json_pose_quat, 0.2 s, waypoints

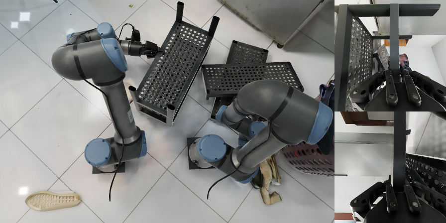R 323 -508 137, 97 -24 -1, -2 -3 -100, 28. L 510 -54 195, -15 -99 0, 0 0 100, 27. Camera -123 -33 1273, 28 -3 -96, -4 -100 1
{"right": {"position": [0.323, -0.508, 0.137], "rotation": [0.421, -0.449, 0.553, -0.562], "gripper": 0.028}, "left": {"position": [0.510, -0.054, 0.195], "rotation": [0.705, 0.705, -0.052, -0.053], "gripper": 0.027}}

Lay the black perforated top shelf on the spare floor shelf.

{"right": {"position": [0.324, -0.509, 0.127], "rotation": [0.386, -0.482, 0.594, -0.515], "gripper": 0.044}, "left": {"rotation": [0.705, 0.705, -0.053, -0.054], "gripper": 0.066}}
